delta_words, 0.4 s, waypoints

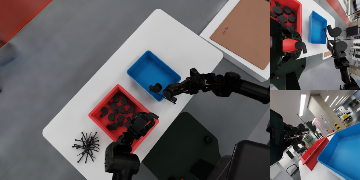R 146 870 196, -97 8 -21, 20 76 -61, 3. L 62 938 70, 49 72 49, 74 -5 -67, 39. Camera 1098, -2 97 23, 100 2 0

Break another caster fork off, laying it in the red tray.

R right 0 tipaway 0 close 3 L left 38 down 36 near 10 tipnear 14 cw 5 tipleft 18 close 12
